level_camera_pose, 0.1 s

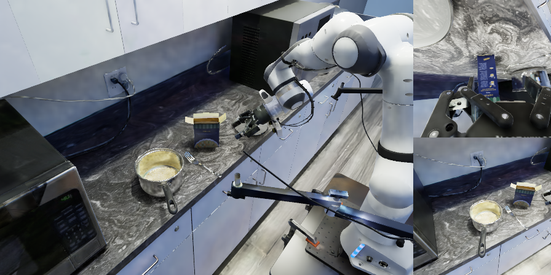R 116 722 960, -82 57 -9, 6 -7 -100, 88. Camera 798, 0 62 79, 100 0 0
R529681490418557491506493400088

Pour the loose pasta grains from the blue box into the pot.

R527682493417556495505499400088
